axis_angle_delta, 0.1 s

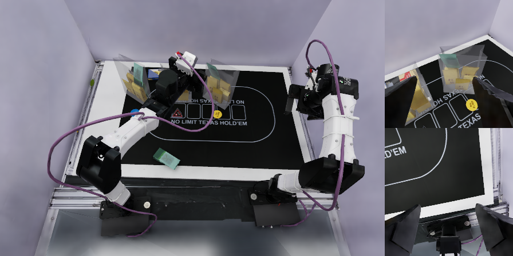R 254 -390 252, 38 -12 -92, -31 -95 0, 86. L 428 -6 325, 81 -59 -1, -59 -81 0, 86. Camera -147 67 933, 48 -6 -88, -8 -100 2

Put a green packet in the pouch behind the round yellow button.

right position: 0.0 0.0 0.0; rotation: 0.19 0.96 -0.19 0.1; gripper: 8.6
left position: -0.1 0.0 0.2; rotation: -0.90 0.09 -0.43 0.2; gripper: 8.6
